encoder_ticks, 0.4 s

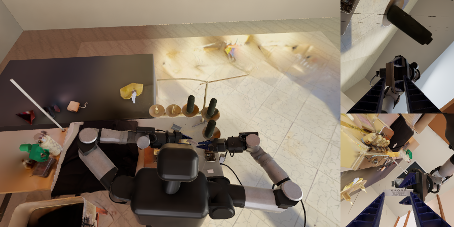R joints 13 -90 -17 -120 -159 59 49, 276 -152 353, 5 92 -38, -70 30 65, 48. L joints -100 74 -90 -135 143 -3 13, 293 -101 363, 17 -93 -32, 62 -15 77, 35. Camera -164 -14 1313, 56 3 -83, 4 -100 -1
2196,1021,1851,683,239,2723,2605,48,914,2893,1026,512,3677,2012,2200,35

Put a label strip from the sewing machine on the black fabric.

2196,1021,1851,683,239,2723,2605,4,906,2873,1014,523,3679,2001,2201,0
